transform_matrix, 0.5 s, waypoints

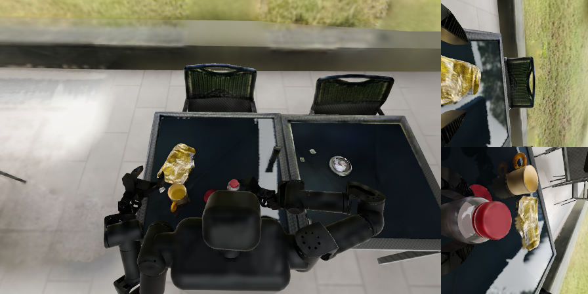R 322 -23 108, 41 72 -57, 87 -49 1, 59. L 370 333 229, 92 -26 -30, -27 -96 2, 94. Camera -115 26 1223, 52 1 -86, 1 -100 0
right matrix: 0.273 0.872 0.406 0.322 0.495 -0.489 0.718 -0.023 0.825 0.005 -0.565 0.108; gripper: 0.059
left matrix: 0.291 -0.267 0.919 0.370 -0.066 -0.964 -0.259 0.333 0.954 0.015 -0.298 0.229; gripper: 0.094

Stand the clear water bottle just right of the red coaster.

right matrix: 0.286 0.868 0.405 0.320 0.496 -0.496 0.713 -0.022 0.820 -0.003 -0.572 0.085; gripper: 0.083
